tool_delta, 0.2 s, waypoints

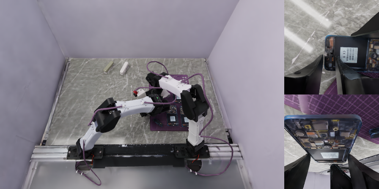R 60 893 459, -14 98 -11, 55 -1 -83, 71. L 16 874 422, -42 72 56, 80 1 60, 25. Camera 954, 2 85 52, 100 -3 0

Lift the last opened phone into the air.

R500500500500500500459 L499499501501501501499
